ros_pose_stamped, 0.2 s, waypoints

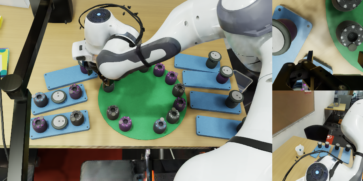R 548 262 70, 3 6 -100, -66 -75 -7, 82. Camera -12 202 877, 53 -10 -84, -5 -100 9
pose: {position: {x: 0.5478, y: 0.2625, z: 0.0696}, orientation: {x: -0.934, y: 0.355, z: -0.004, w: 0.033}}
gripper: {position: 0.0818}

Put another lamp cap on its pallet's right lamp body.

pose: {position: {x: 0.5256, y: 0.2973, z: 0.0829}, orientation: {x: -0.902, y: 0.431, z: -0.003, w: 0.008}}
gripper: {position: 0.0822}
